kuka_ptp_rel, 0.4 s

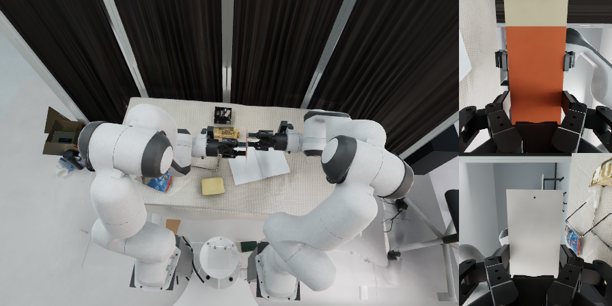R joints -47 25 34 -135 70 95 -108, 445 -97 210, -1 100 1, 0 1 -100, 64. L joints -11 15 -1 -145 -102 94 25, 399 -78 211, 2 -100 0, 1 0 100, 64. Camera -122 -34 1190, 45 1 -89, 7 -100 2

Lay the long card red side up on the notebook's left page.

R: PTP_REL {A1 -0.02, A2 -0.01, A3 -0.25, A4 0.12, A5 -0.26, A6 -0.19, A7 0.08}
R: GRIP(84.7)
L: PTP_REL {A1 -0.13, A2 0.04, A3 -0.06, A4 0.07, A5 -0.07, A6 0.08, A7 -0.01}
L: GRIP(23.7)
